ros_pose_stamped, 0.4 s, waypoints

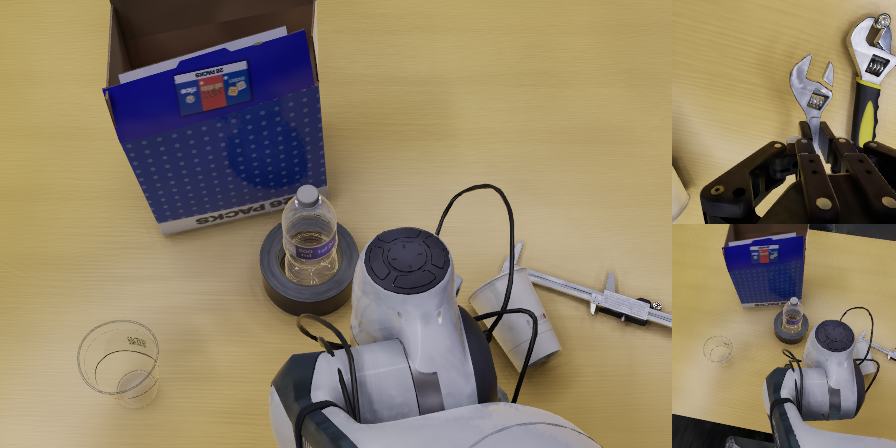R 412 100 60, -1 -1 -100, -31 95 -1, 14. Camera 90 139 1001, 50 3 -86, 6 -100 0
pose: {position: {x: 0.4120, y: 0.1002, z: 0.0599}, orientation: {x: 0.159, y: -0.987, z: 0.003, w: 0.003}}
gripper: {position: 0.0138}

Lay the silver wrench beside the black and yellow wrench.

pose: {position: {x: 0.4193, y: 0.0956, z: 0.0174}, orientation: {x: 0.192, y: -0.981, z: -0.001, w: 0.001}}
gripper: {position: 0.0000}
